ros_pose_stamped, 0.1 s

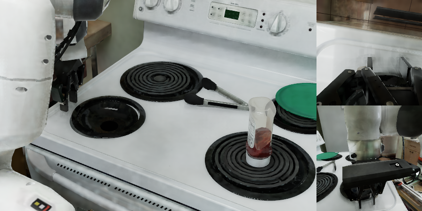R 587 127 15, 0 6 -100, 98 -19 -1, 45. Camera -429 -316 687, 83 16 -53, 19 -98 0
pose: {position: {x: 0.5875, y: 0.1269, z: 0.0153}, orientation: {x: -0.770, y: -0.637, z: -0.022, w: 0.023}}
gripper: {position: 0.0452}

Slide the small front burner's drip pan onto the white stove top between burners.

pose: {position: {x: 0.5888, y: 0.1212, z: 0.0094}, orientation: {x: -0.773, y: -0.635, z: -0.006, w: 0.010}}
gripper: {position: 0.0453}
